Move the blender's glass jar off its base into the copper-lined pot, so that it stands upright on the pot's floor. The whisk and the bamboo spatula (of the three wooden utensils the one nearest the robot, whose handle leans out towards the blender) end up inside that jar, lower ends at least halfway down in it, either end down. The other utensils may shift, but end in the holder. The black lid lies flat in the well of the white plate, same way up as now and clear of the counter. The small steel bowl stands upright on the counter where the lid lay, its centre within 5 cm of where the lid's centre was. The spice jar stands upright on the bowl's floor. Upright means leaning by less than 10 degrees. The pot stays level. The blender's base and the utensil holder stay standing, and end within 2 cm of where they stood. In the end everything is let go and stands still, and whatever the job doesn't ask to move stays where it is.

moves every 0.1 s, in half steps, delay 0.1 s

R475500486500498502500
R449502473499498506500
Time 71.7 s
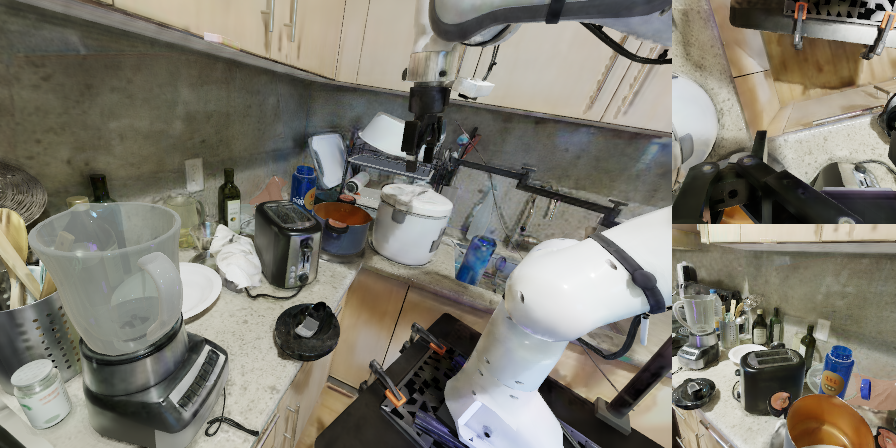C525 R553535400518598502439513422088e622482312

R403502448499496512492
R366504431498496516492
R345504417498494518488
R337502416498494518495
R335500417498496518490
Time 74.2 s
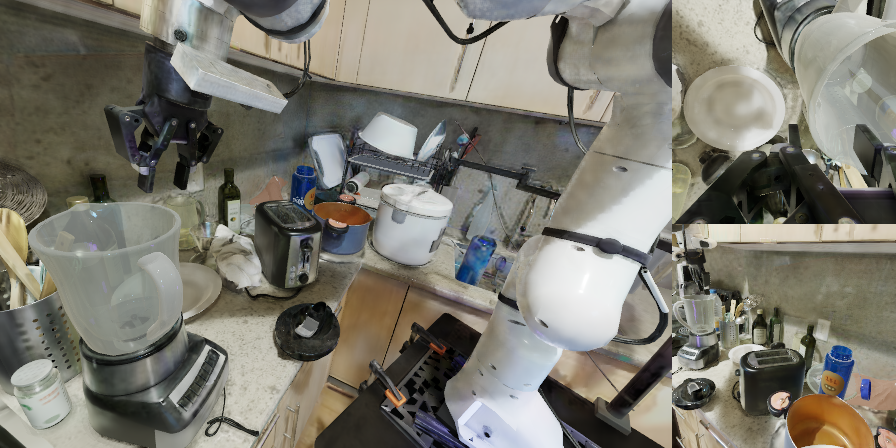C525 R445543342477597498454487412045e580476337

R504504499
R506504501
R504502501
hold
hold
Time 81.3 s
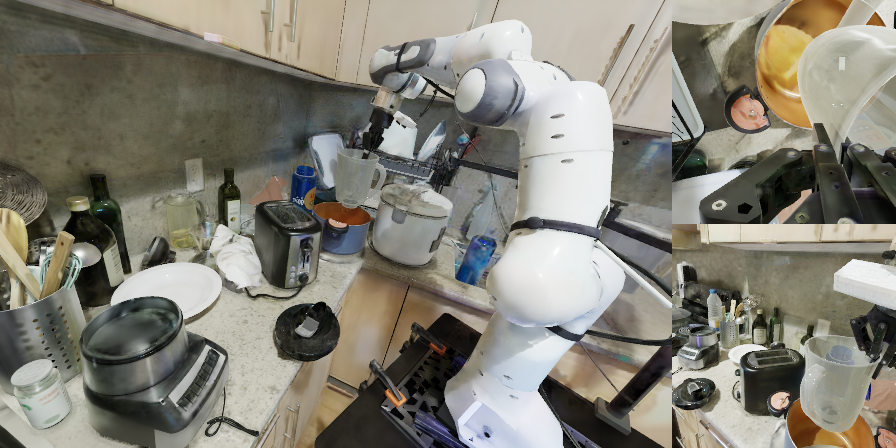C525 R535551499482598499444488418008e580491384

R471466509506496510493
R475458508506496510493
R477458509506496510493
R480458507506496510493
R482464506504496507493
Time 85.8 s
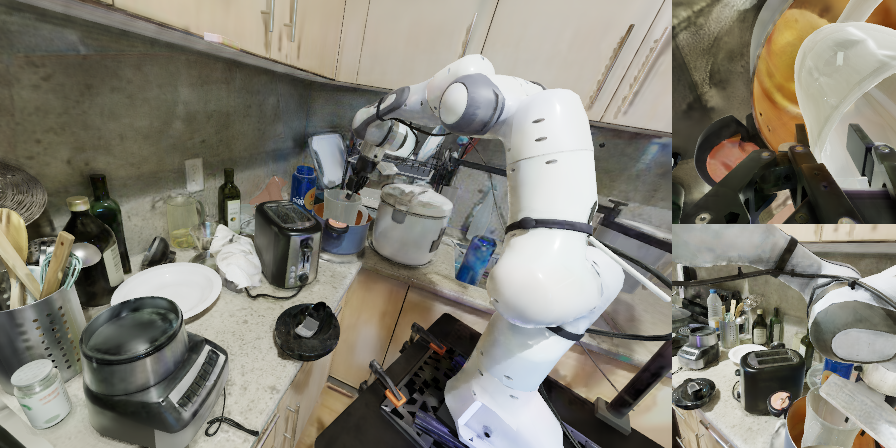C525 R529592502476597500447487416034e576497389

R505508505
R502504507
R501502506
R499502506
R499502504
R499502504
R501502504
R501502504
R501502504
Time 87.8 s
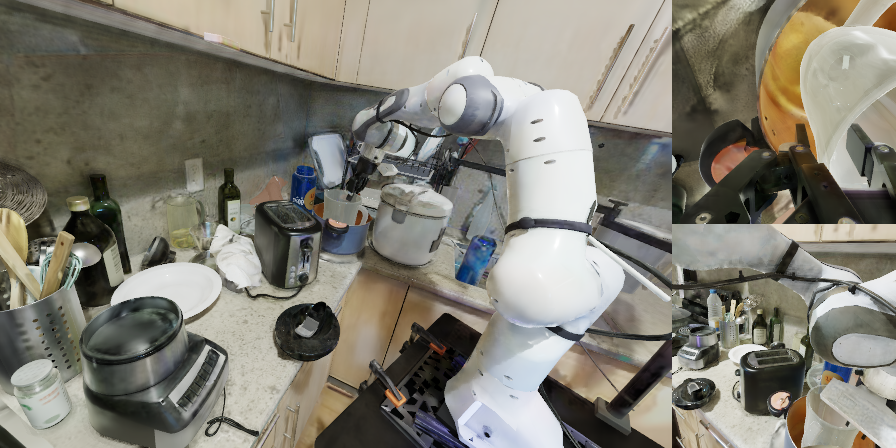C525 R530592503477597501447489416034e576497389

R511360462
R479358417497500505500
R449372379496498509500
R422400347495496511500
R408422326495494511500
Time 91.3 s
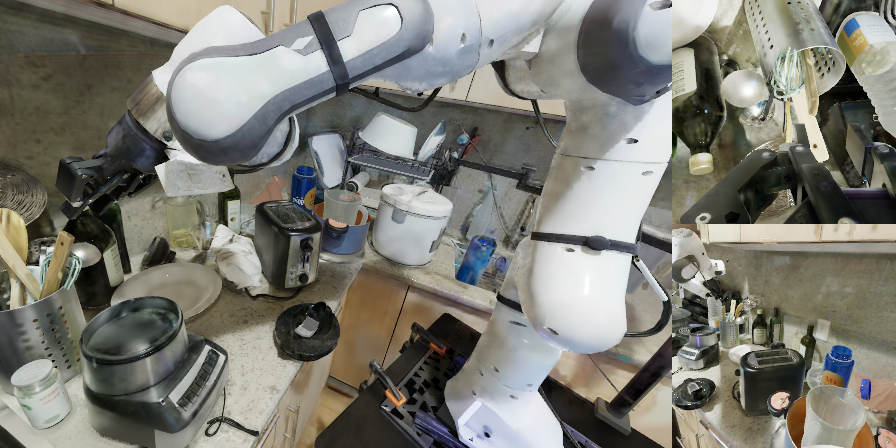C525 R414556341435575490485474404034e568480343

hold
R504502499
R504504499
R504504499
R506502501
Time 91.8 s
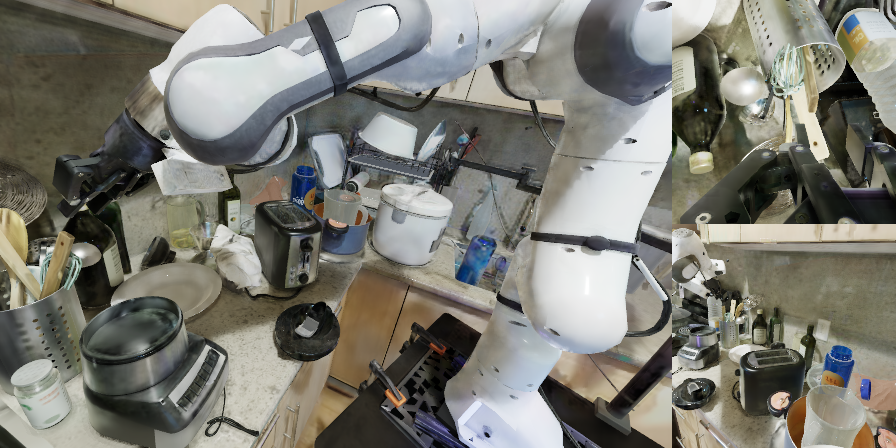C525 R414556341434575490484474405034e567480343

R506502501
R506502501
R506502501
R504502499
R504502499
R504500499
R504500501
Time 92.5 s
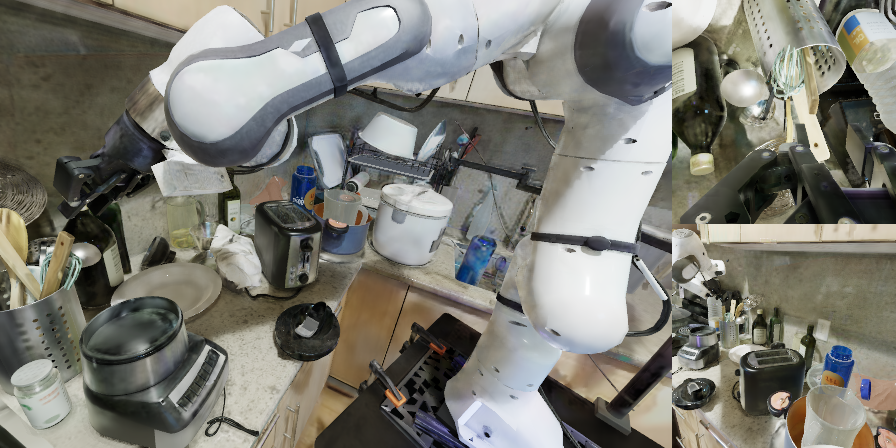C525 R414556341434575490484474405034e567480343

hold
R504498501
R504498501
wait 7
R493522496
R487542495
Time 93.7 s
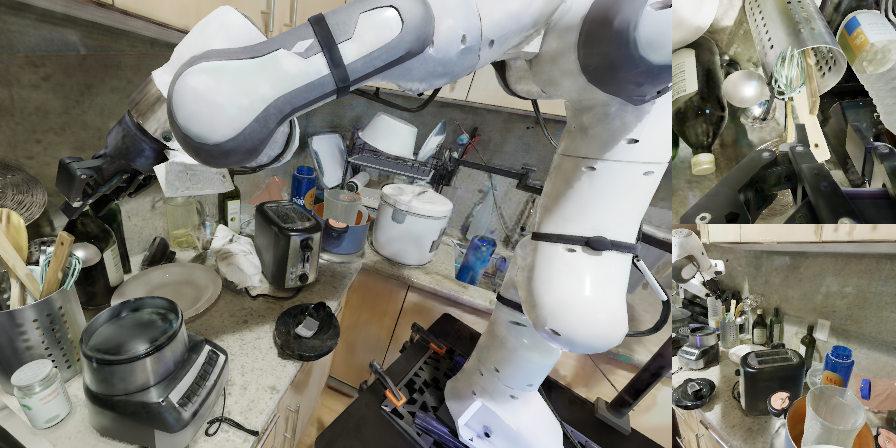C525 R415556341434575491484474405034e568480343

R480562491
R468574488
R456576487
R447570489
R443560490
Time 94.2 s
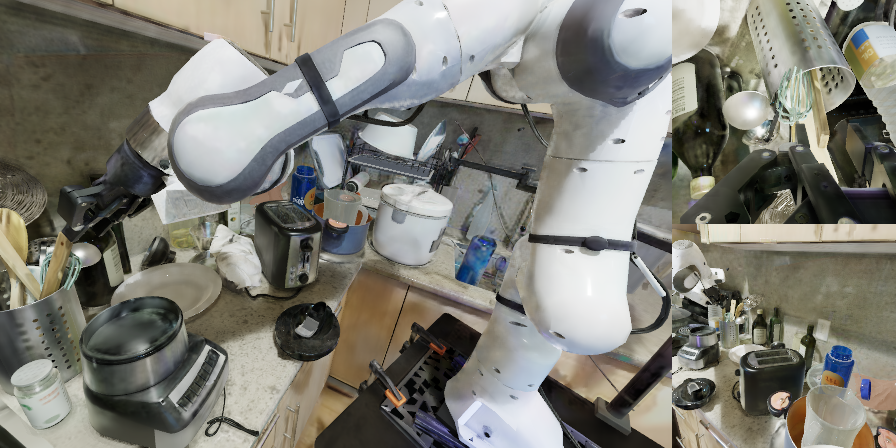C525 R414565340435575491483475405034e564482344

R436550491
R444532493
R454518493
R464508495
R470502497
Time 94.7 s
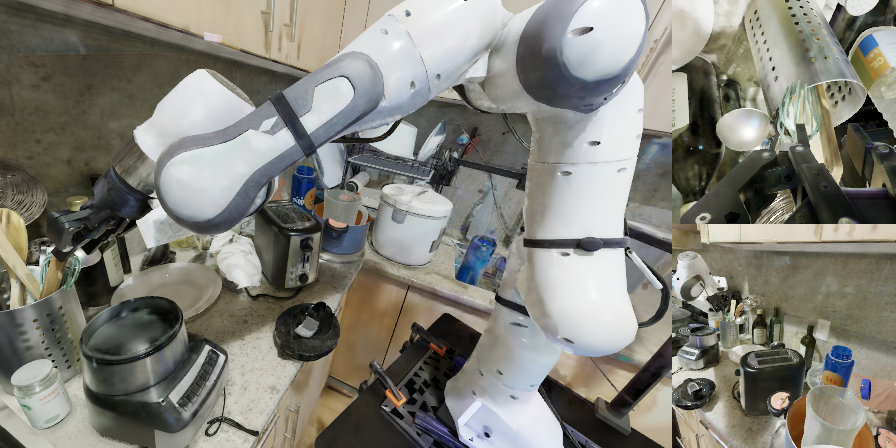C525 R409574339435576491483474405034e556486346

R474502498
R476504496
R478506497498498500466
R484506498498498500466
R490504500498498500469
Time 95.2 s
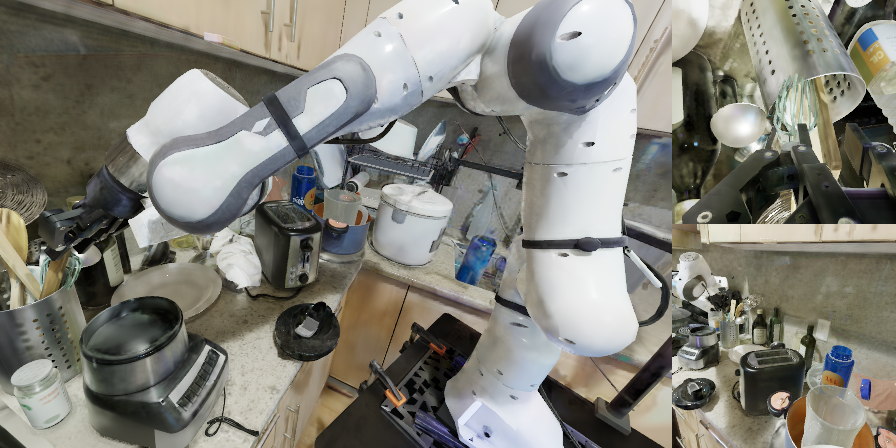C525 R406574339434575491484474405027e555487346

R497502497500498500478
R503498497500498500488
R505498497500498498491
R505498497500498498492
R505498497500498498492
R504498499
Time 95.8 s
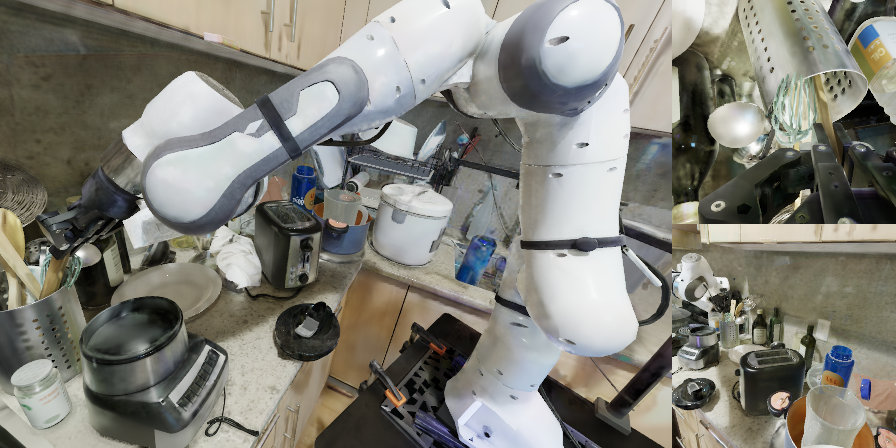C525 R405574339434575490484473405009e553488347

R504498499
R504500501
R504500501
R504500501
R504500501
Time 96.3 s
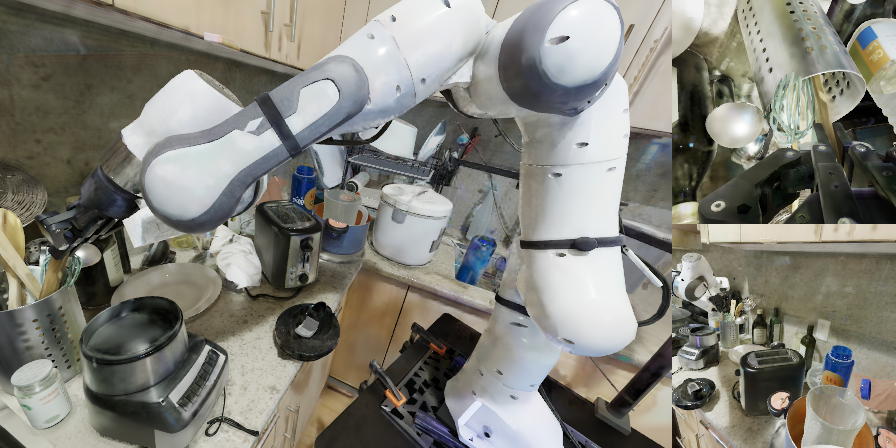C525 R405574338435575490484473405009e553488347

R504500501
R504500501
R504500501
R504500501
R504500501
R504500501
R504500501
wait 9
R511476507
R518454512
R529424517
R536404521
R546382523
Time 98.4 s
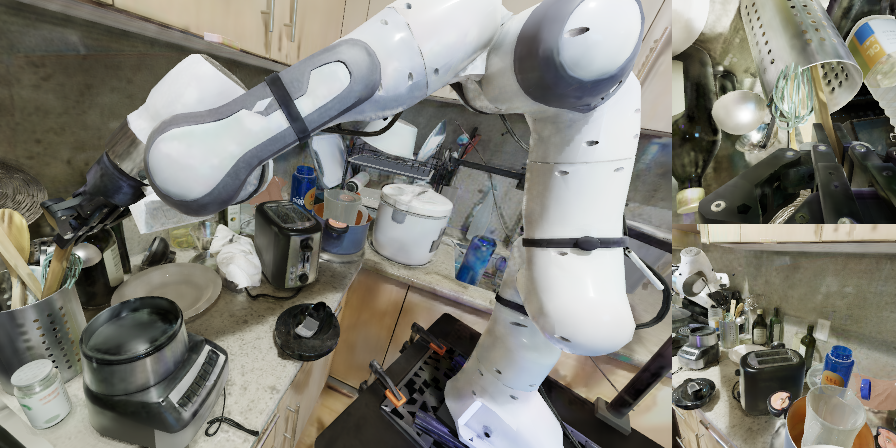C525 R407568340435575490484473405009e558485346

R554368525
R557358526
R561356527
R561356527
R559356529
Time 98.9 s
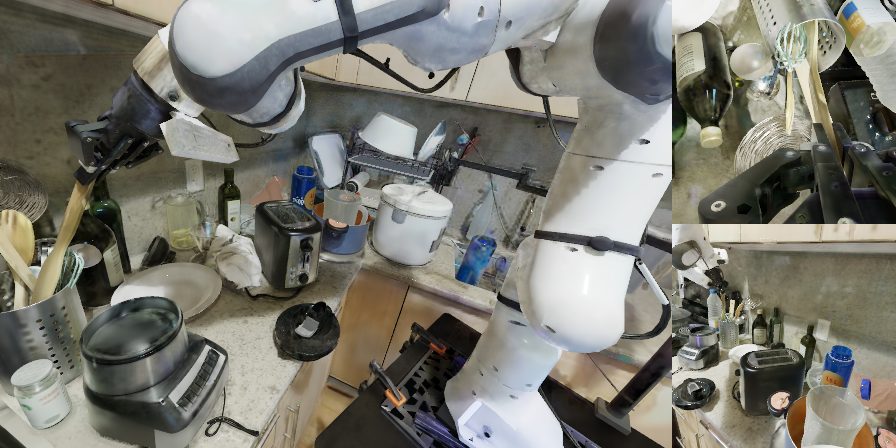C525 R417543346435575490484474405009e573478341

R558358534
R555360544
R563388579499510496492
R570416611498518491492
R577446640498526489492
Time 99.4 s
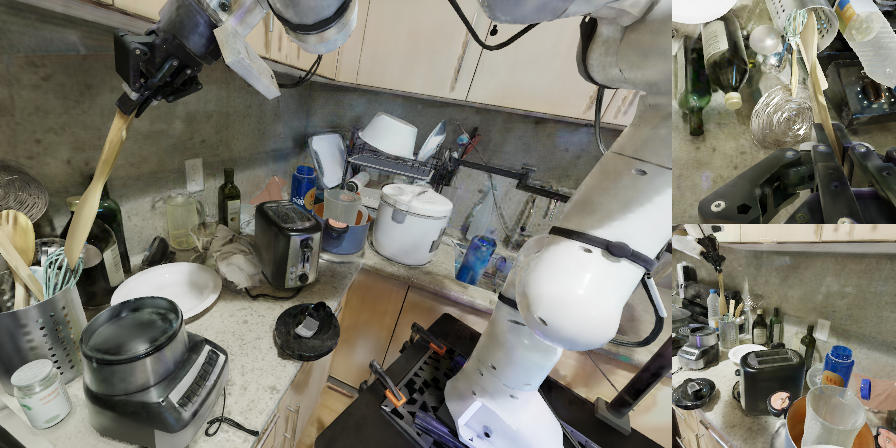C525 R429520352436576491483475405009e587475335

R578464653497530487492
R581474659497532485492
R583478660498534483492
R582476662500534484492
R582474662500536484492
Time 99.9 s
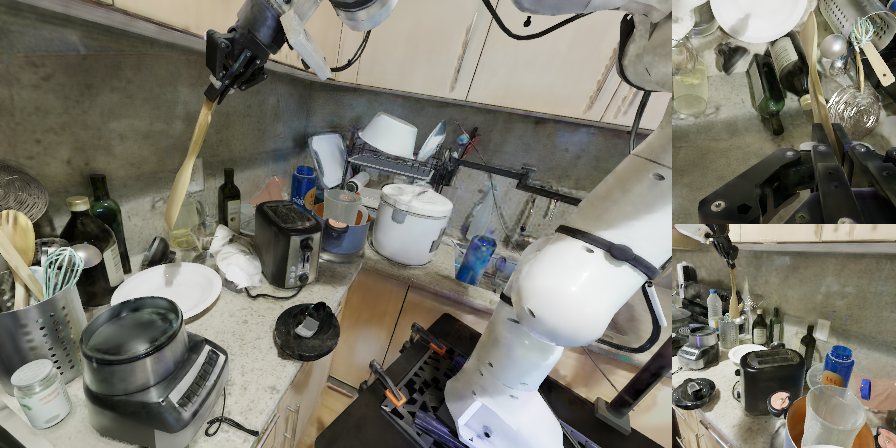C525 R449513382443582501464476410009e595474332

R580474663500536484492
R580474665500536484492
R579476667500536484492
R577476669500538484492
R574480672500536484492
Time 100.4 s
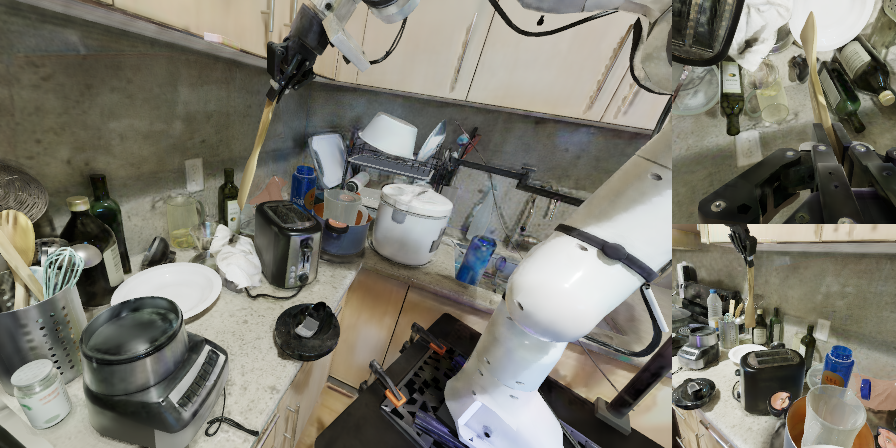C525 R469510411453588511445481419009e596474334

R571482675500534484492
R570486681500532484492
R569488683500532484492
R569490685500532484492
R568490687500532484492
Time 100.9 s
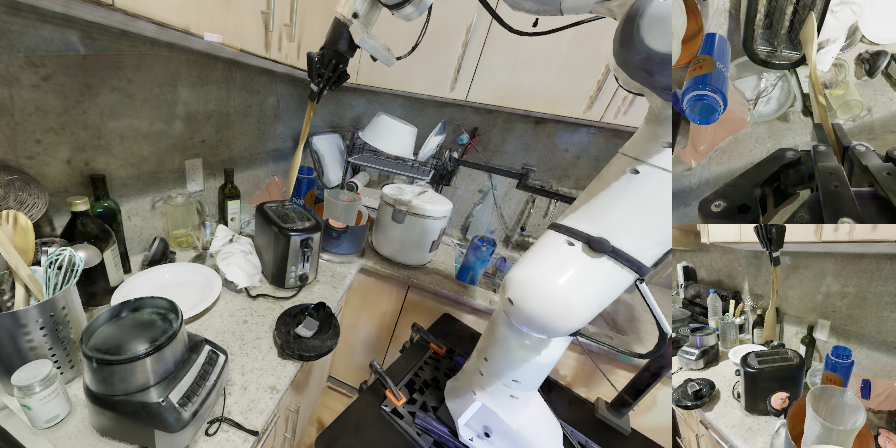C525 R488508439465592518430487430009e593474342

R570492690500532484492
R571492692500532484492
R571494692502530484492
R573494694502530484492
R571500692502530484492
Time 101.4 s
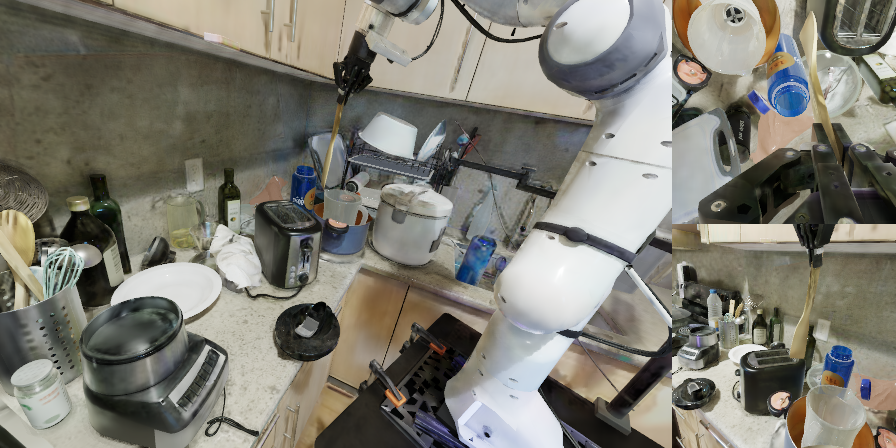C525 R507508468476595521418492443009e586477356

R570506690502528482492
R544526649503522486492
R517546609505514489492
R498540569506508493492
R491520547506506493492
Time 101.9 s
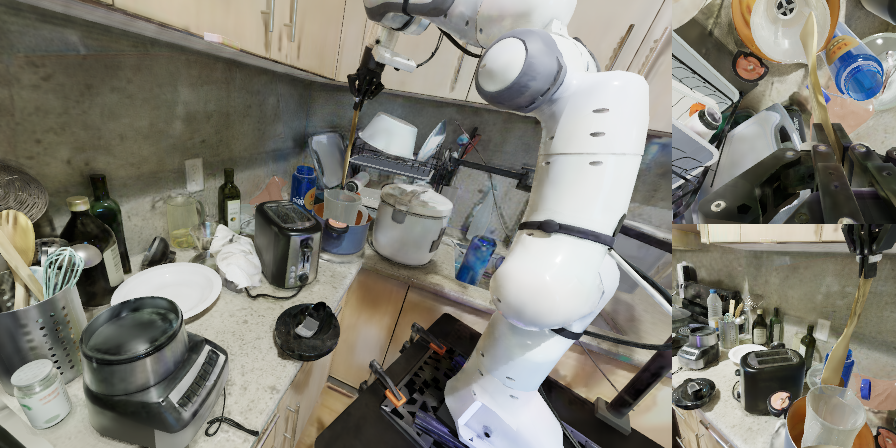C525 R519511489485596522412496453009e580484373

R491502539509506496492
R492496535509506496492
R492498533509506496492
R492500533507506496492
R491502531507504498492
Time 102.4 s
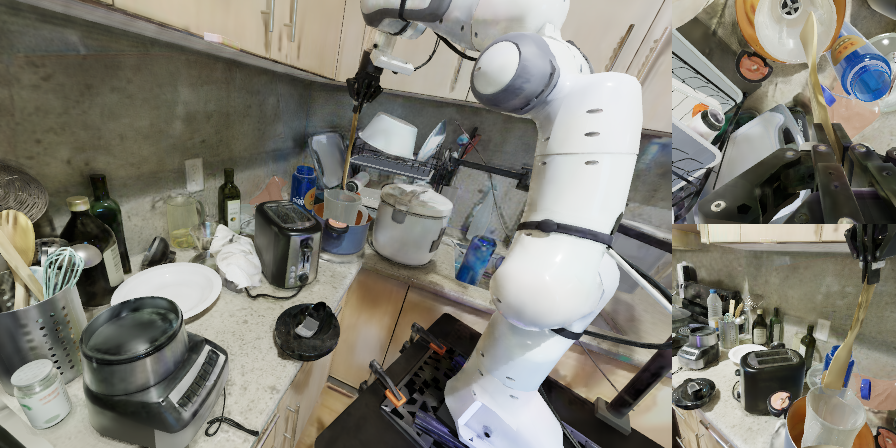C525 R519513492487597522411498454009e579486374

R490502524504504499492
R492502517
R496498507
R500496502
R500496498
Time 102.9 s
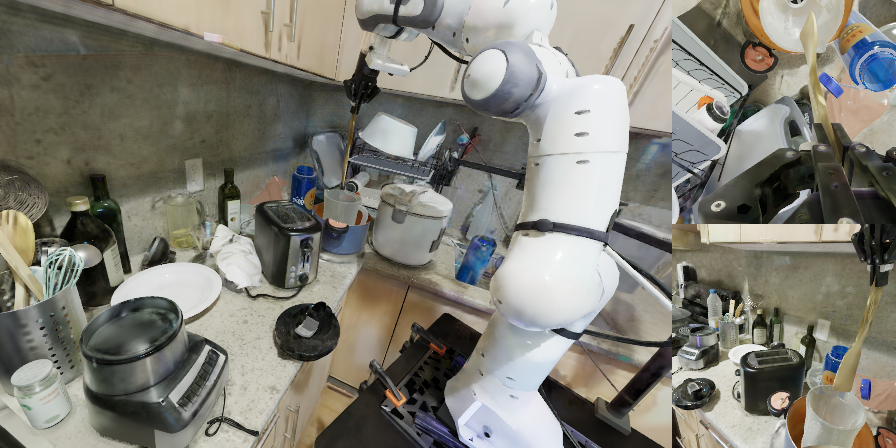C525 R518514496488596525410500455009e577488377

R503498495
R503500495
R503502495
R503502495
R503502495
R503502495
R503502495
R503502495
R503502495
R503502495
R503500497
R503500497
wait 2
R499528504496500499492
R496558509493500496492
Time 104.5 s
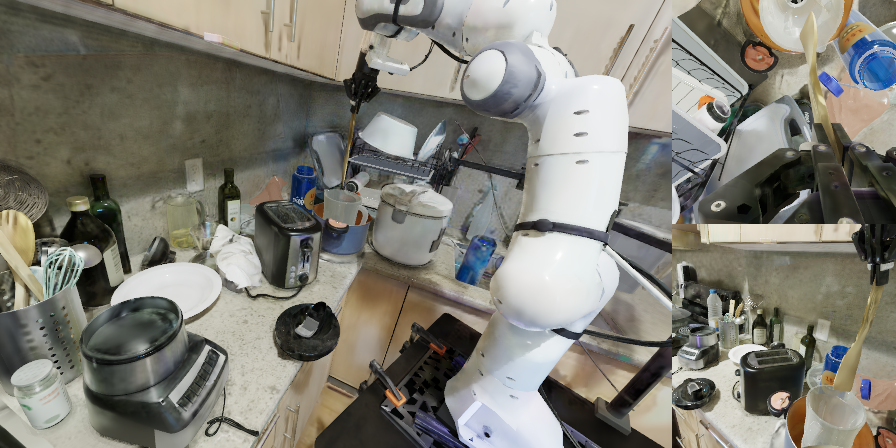C525 R518514495488596525410500456009e576488377

R489598520487500493492
R482628533483500492492
R477648544482500489492
R476654550480500489492
R473652551480500489492
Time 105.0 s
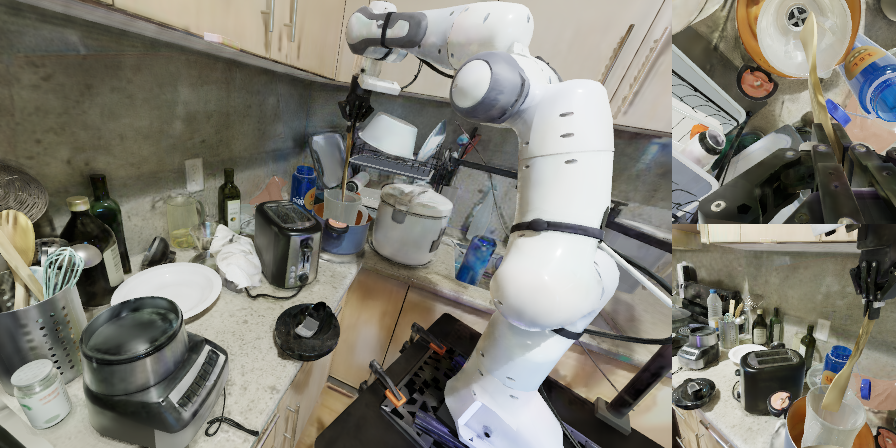C525 R517533497494599515410501456009e574492382

R473642553482500489492
R474618549487500493492
R477596544491500496492
R482574533
R486558523
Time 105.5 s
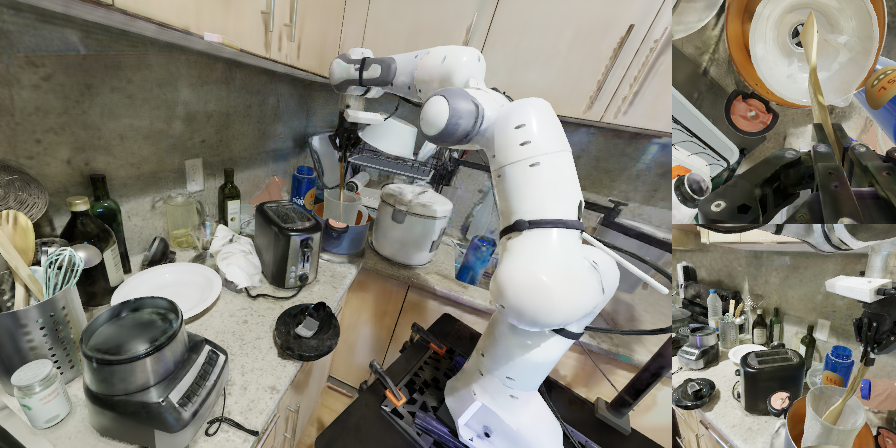C525 R515559502501600503410502456009e568504393

R488534518
R486516517
R488506516
R488504516
R488504516503500505528
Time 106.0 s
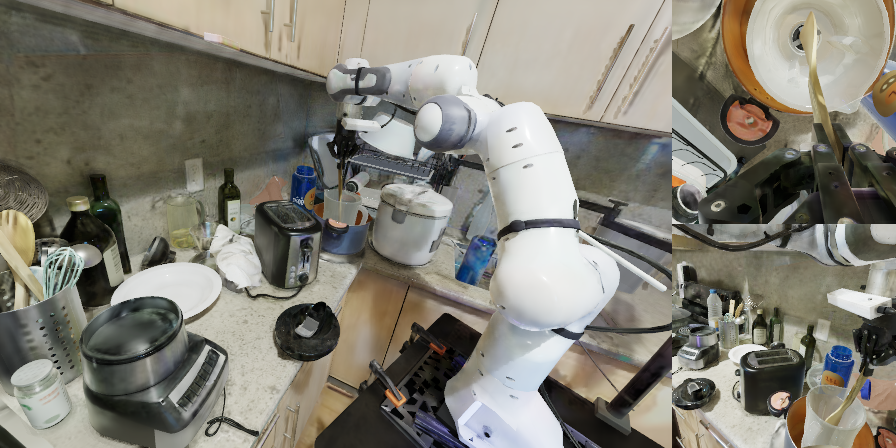C525 R515564503502600502410502456009e567507395

R488504516503500505528
R488504514503500505527
R489504510501500502517
R490504506500498502509
R493502502
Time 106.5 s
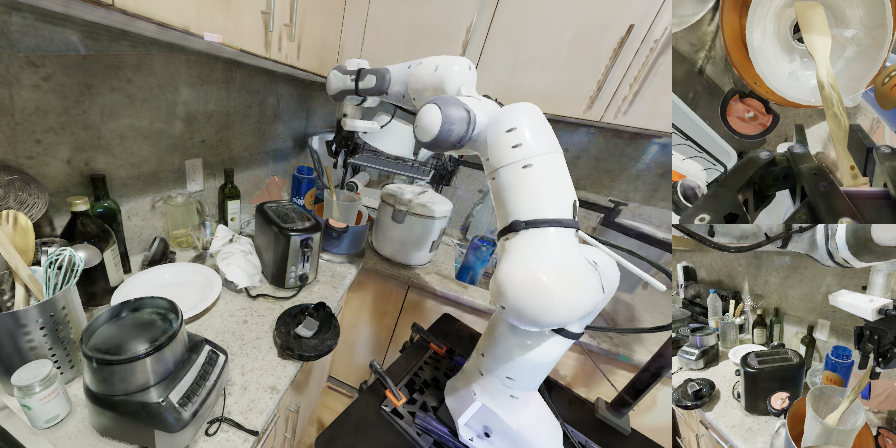C525 R514564505501600503410502456036e567507395

R494500501
hold
hold
R503498497
R503498497
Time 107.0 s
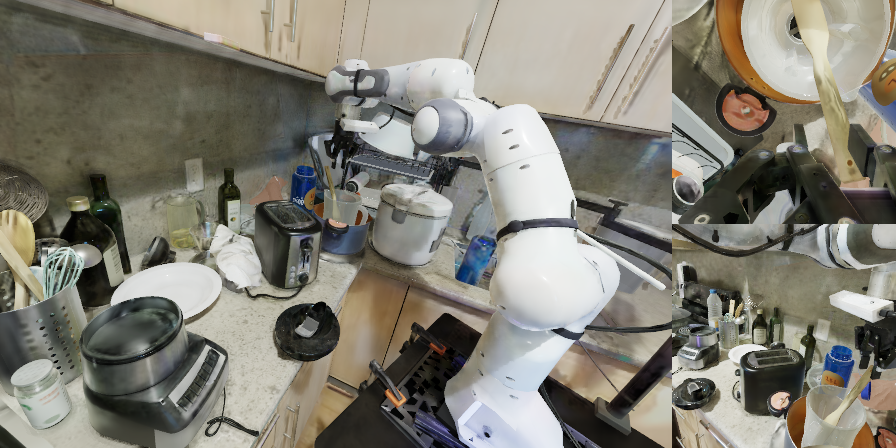C525 R513565506500600504410501456037e566509396

R503500495
R503500497
hold
hold
hold
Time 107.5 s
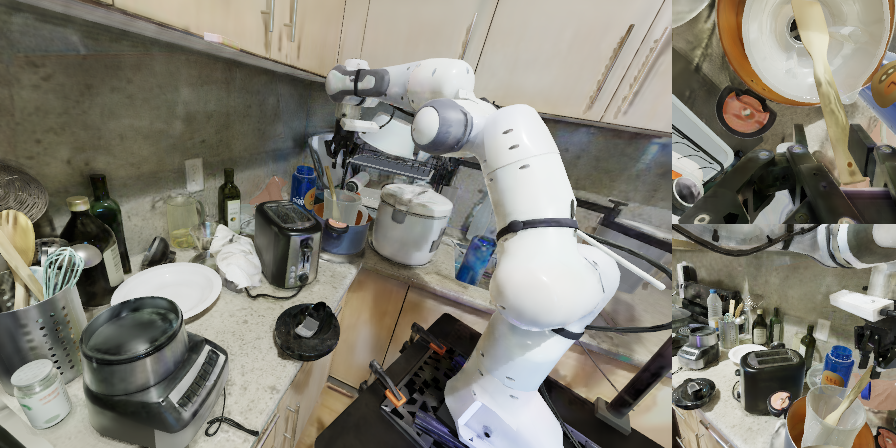C525 R513564505500600503411501455037e566509396

R509482481
R517464465
R522436425
R528412385500498502500
R495418349500492508500
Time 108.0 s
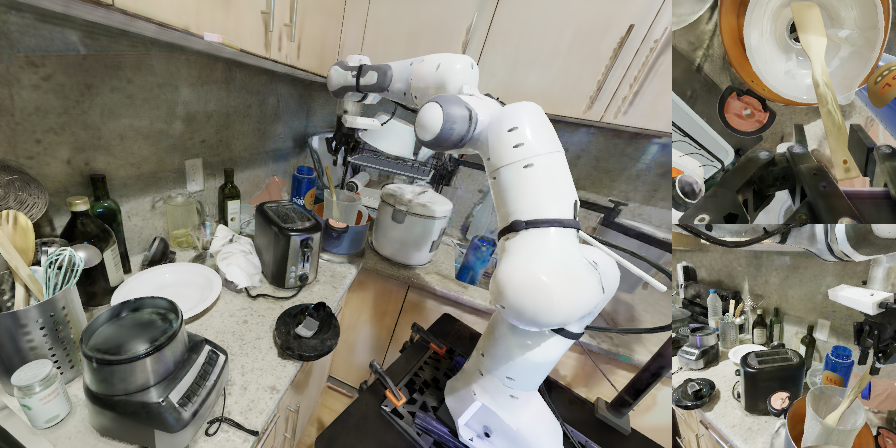C525 R513562504500600503411501455037e567507395

R464434327501486513500
R435462318502482517500
R422484319502480519500
R421500323502480519500
R424504329504480519500
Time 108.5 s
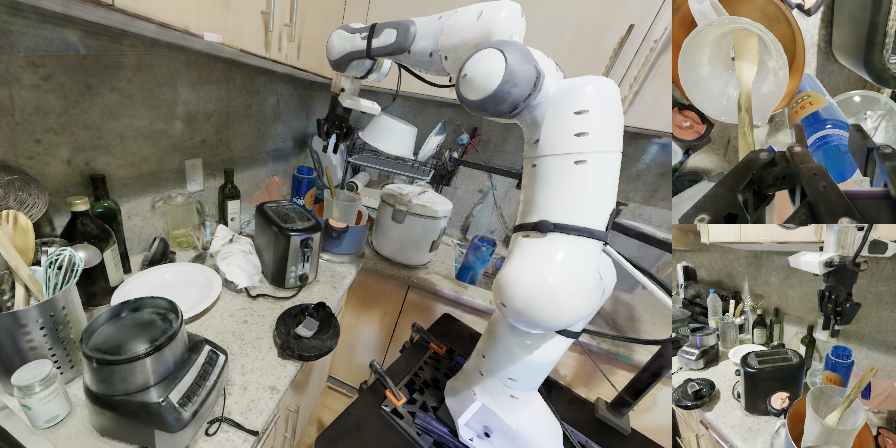C525 R500547477489599502417492445037e573488375

R425508334504480519500
R426508336506480520500
R428514339505478522500
R427516341505478522500
R429522343505478524508
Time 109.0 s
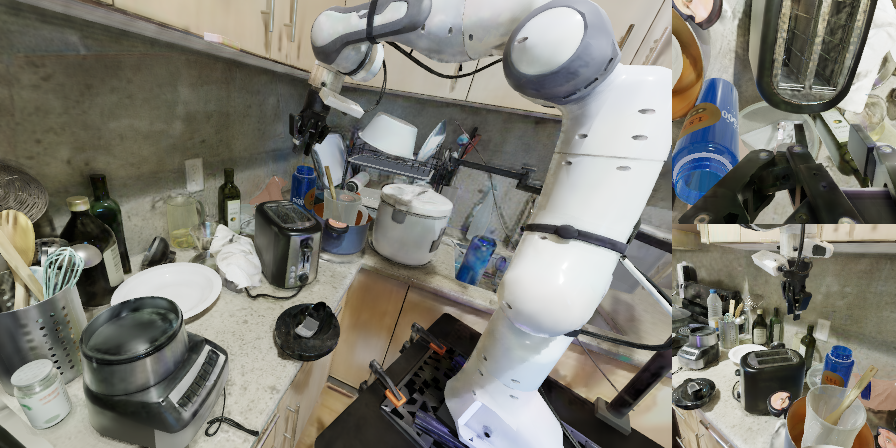C525 R479546448475597499428481433037e578480360

R430526345507478524508
R430530347507478522509
R432532348507478522500
R431532350507478522506
R430532354507478524500
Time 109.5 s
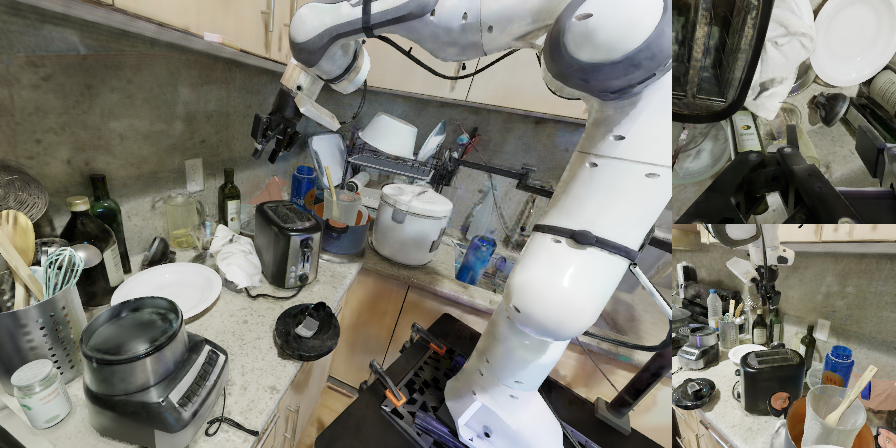C525 R460548422462592495442472423048e580477351

R431534358507478524507
R431534360507478524500
R430534362507478522507
R428532363507478522500
R422534364507478522506
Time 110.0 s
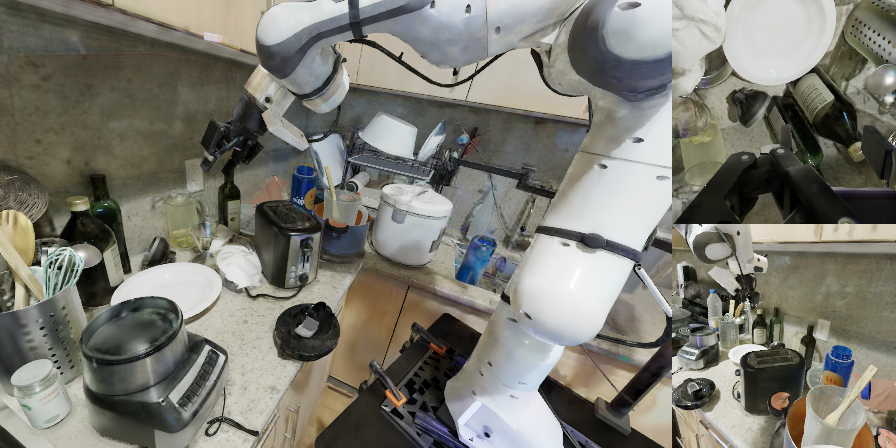C525 R441551394449585488461465415055e579477347

R419538367507478522500
R413546372505480522505
R413552376505480522500
R411562384505486515500
R407568391506494510500
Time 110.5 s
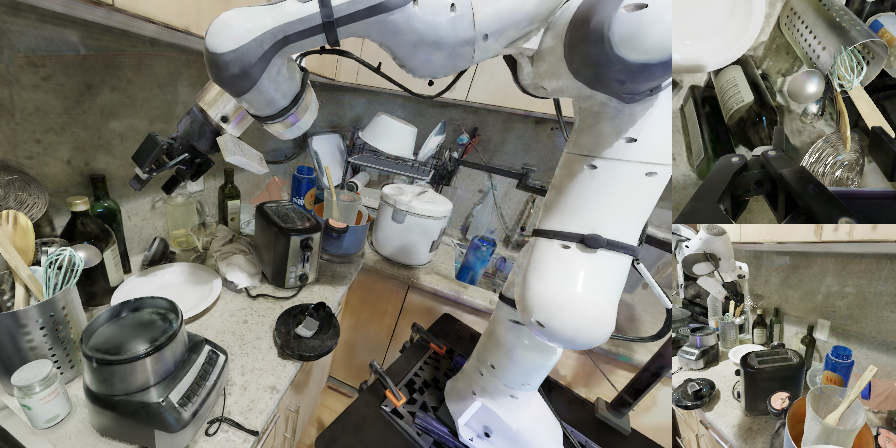C525 R422556363439577480482461410064e571479346

R422562415505498505500
R435554437
R460536470
R480518491504506501500
R495508505504506501500
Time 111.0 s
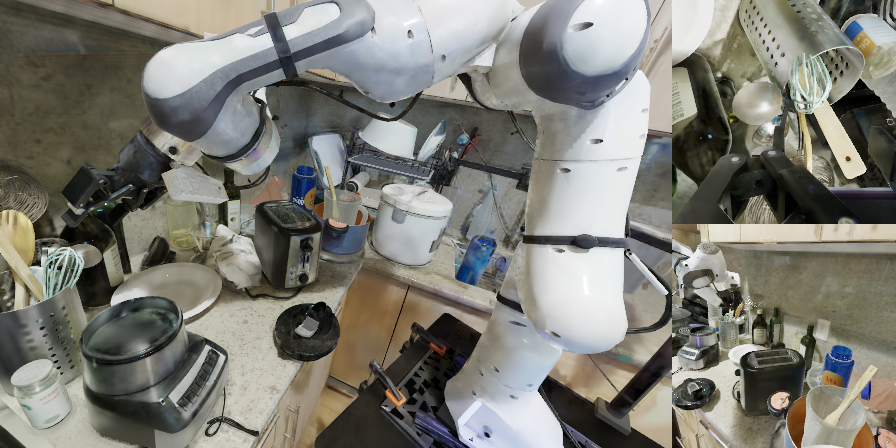C525 R409566348437575477487461409064e559484348

R502504507504506499500
R505504505504506499500
R507506506504506499500
R507506504
R508508500
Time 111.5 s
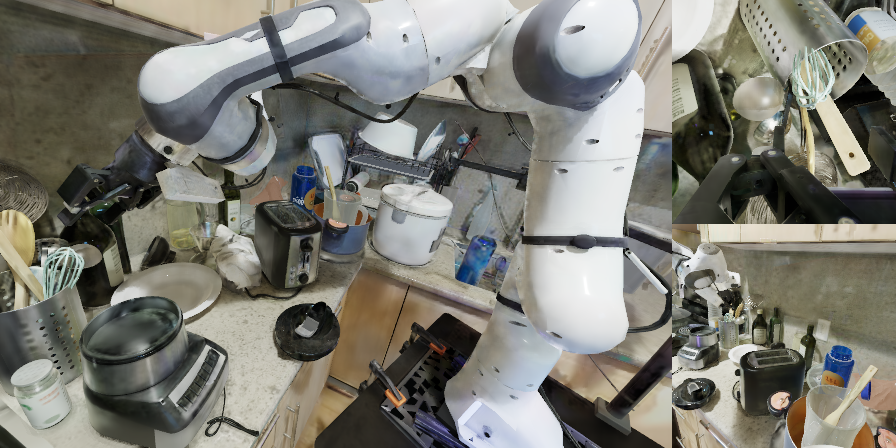C525 R408565349437575479486462409064e558485348

R510508500
R510506500
R508502502
R506498501
R506496499
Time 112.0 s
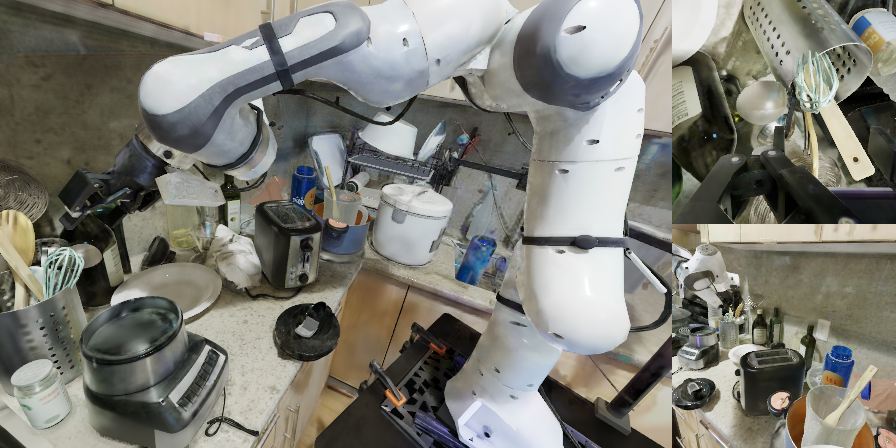C525 R408567349437575480484463409064e558485348

R504496499
R504496499
R504496499
R504498499
hold
hold
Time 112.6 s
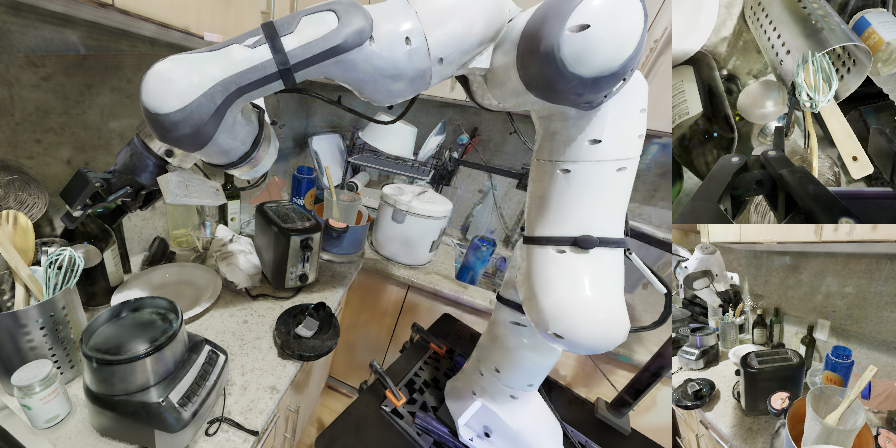C525 R409566349437575481484463408064e559485348

hold
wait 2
R494520492
R487540485496500499500
R478560478
R467572474494500501500
